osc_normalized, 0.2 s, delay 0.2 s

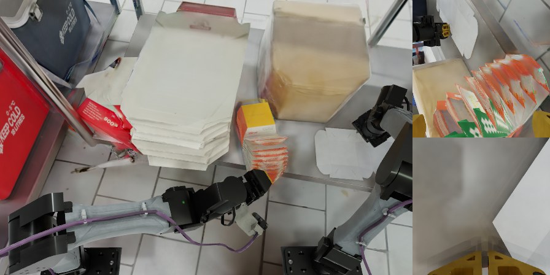R 390 -547 13, 26 -30 -92, -86 -50 -8, 0. L 166 -143 160, 39 -75 -54, -23 49 -84, 73. Camera -34 -18 875, 43 0 -90, -1 -100 0

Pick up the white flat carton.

[-0.002, 0.010, 0.000, -0.006, 0.004, 0.013, 1.00, 0.000, 0.000, 0.000, 0.000, 0.000, 0.000, -0.55]
